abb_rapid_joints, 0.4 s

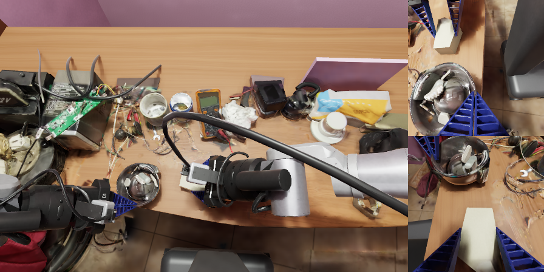R joints -52 -37 97 -93 -30 15 -75, 229 52 34, 7 70 -71, 99 -11 -1, 56. L joints -26 75 -86 -96 -7 -21 75, 159 209 51, 7 -71 -70, -98 7 -17, 4. Camera 133 4 703, 32 4 -95, 3 -100 -3
T_ROB_R: MoveAbsJ [-52.4,-36.6,96.8,-93.1,-30.4,15.3,-74.8], vmax, fine, tool0;
T_ROB_R: g_MoveTo 56.0;
T_ROB_L: MoveAbsJ [-25.6,75.2,-86.0,-96.2,-7.2,-21.0,75.0], vmax, fine, tool0;
T_ROB_L: g_MoveTo 4.3;

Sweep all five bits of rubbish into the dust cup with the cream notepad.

T_ROB_R: g_MoveTo 45.0;
T_ROB_L: MoveAbsJ [-26.3,74.6,-85.9,-96.1,-6.8,-20.3,74.2], vmax, fine, tool0;
T_ROB_L: g_MoveTo 0.0;
